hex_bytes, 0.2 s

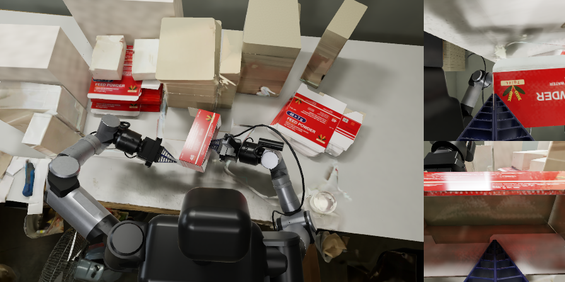R -13 1065 375, -93 20 31, 32 2 95, 0. L -139 1036 286, 86 42 -29, 32 0 95, 2. Camera 1175, 1 94 34, 100 -1 0

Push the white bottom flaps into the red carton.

84A8377267B484A7FFFFF8078027FF8038057FBFFF
